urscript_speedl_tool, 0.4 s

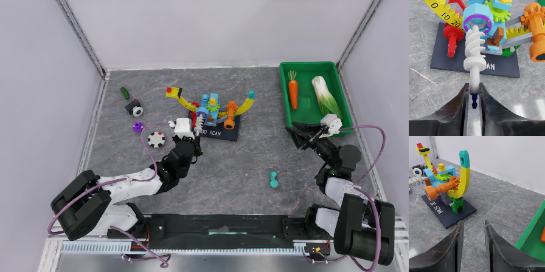R 262 746 441, -63 -15 76, 77 0 64, 24. L -65 822 446, 21 27 94, 96 -25 -14, 12. Camera 948, -4 88 48, 100 4 0

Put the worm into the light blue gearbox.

speedl(in_tool([0.000, 0.000, 0.000, 0.00, 0.00, 0.00]), a=5) # right
rq_move(178) # right
speedl(in_tool([0.003, 0.000, 0.011, 0.00, 0.00, 0.00]), a=5) # left
rq_move(255) # left
